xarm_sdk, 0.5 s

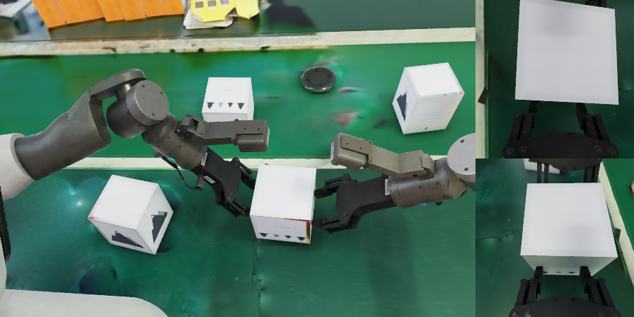R 368 -254 98, 12 75 -66, 99 -7 10, 49. L 386 -130 94, -3 -58 -81, -100 8 -2, 50. Camera 7 -198 703, 60 13 -79, 10 -99 -8
right.set_servo_cartesian([367.6, -253.8, 98.0, 171.5, -48.5, 92.2])
right.set_gripper_position(579)
left.set_servo_cartesian([386.0, -129.7, 94.1, -178.5, -35.5, -95.4])
left.set_gripper_position(589)

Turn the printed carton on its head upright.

right.set_servo_cartesian([343.7, -239.7, 136.3, 137.8, -50.3, 114.9])
right.set_gripper_position(574)
left.set_servo_cartesian([368.2, -132.6, 137.6, -152.5, -39.3, -119.9])
left.set_gripper_position(580)
